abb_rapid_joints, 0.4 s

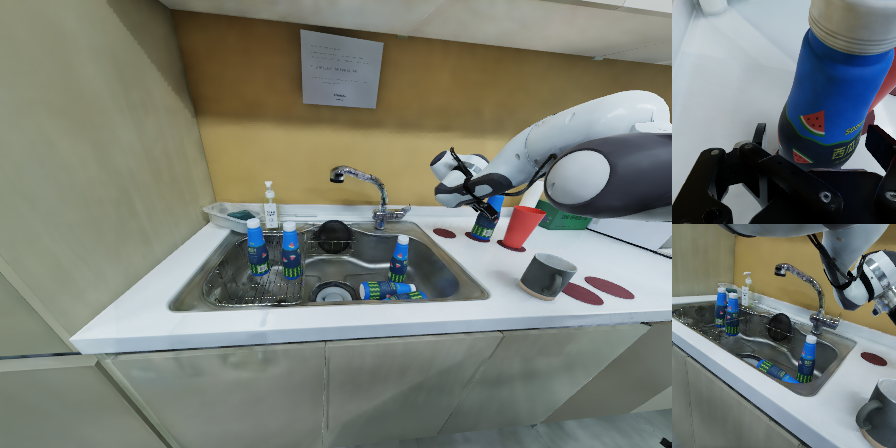R joints -9 60 -3 -51 -51 109 -77, 761 -336 104, -6 -79 -62, -100 8 -1, 88. Camera 122 382 379, 89 -13 -43, -12 -99 5
MoveAbsJ [-9.1,60.1,-3.3,-51.3,-51.1,108.9,-77.5], vmax, fine, tool0;
g_MoveTo 87.5;

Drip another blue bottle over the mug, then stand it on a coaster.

MoveAbsJ [-4.4,50.8,-2.1,-62.2,-51.2,106.5,-74.4], vmax, fine, tool0;
g_MoveTo 87.6;
